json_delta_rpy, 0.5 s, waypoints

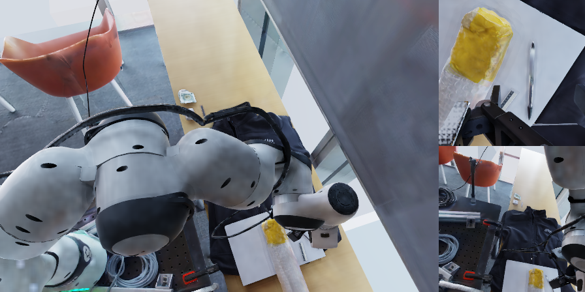R 664 -63 114, 1 2 -100, 87 49 2, 81. Camera 370 -139 1020, 11 41 -90, 96 -26 0

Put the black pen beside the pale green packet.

{"arm": {"position": {"x": 15.6, "y": -14.7, "z": -5.0}, "rotation": {"roll": -0.1, "pitch": 0.1, "yaw": 1.2}}}
